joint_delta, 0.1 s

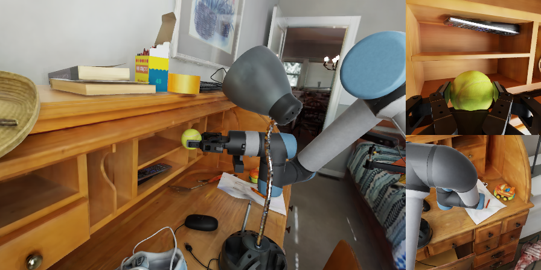R joints -215 -44 101 -232 -33 176, 738 -103 453, 93 37 -5, -37 93 0, 60. Camera 459 477 645, 38 -89 -26, -91 -41 10

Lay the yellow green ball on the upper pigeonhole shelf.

R537531438528462505460
